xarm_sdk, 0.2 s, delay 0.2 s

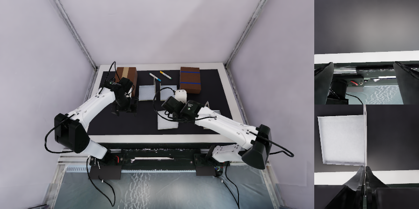R 219 -112 172, 61 -4 -79, 1 -100 7, 1. L 245 193 136, 12 0 -99, -4 -100 -1, 91. Camera -101 -15 855, 49 3 -87, 1 -100 -3
right.set_servo_cartesian([218.6, -111.9, 172.5, 175.3, -37.4, 3.6])
right.set_gripper_position(13)
left.set_servo_cartesian([244.6, 193.0, 135.5, -179.6, -7.1, -2.4])
left.set_gripper_position(830)

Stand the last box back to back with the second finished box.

right.set_servo_cartesian([217.4, -177.0, 168.2, 176.7, -36.3, 6.8])
right.set_gripper_position(0)
left.set_servo_cartesian([241.4, 256.1, 176.1, -178.9, -16.1, -3.8])
left.set_gripper_position(840)
